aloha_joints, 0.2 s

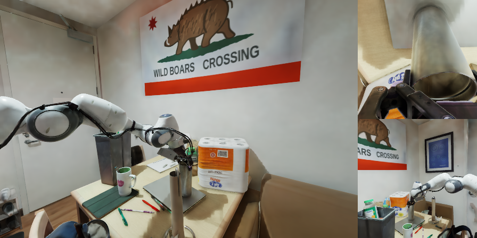R joints -4 54 -6 -64 7 141 -6, 859 -113 186, 38 -4 -92, 11 99 0, 80. Camera 230 -627 566, 74 66 -11, 66 -75 -2
[-0.067, 0.939, -0.103, -1.124, 0.116, 2.465, -0.097, 0.90]

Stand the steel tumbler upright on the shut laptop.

[-0.065, 0.933, -0.106, -1.129, 0.118, 2.459, -0.094, 0.45]
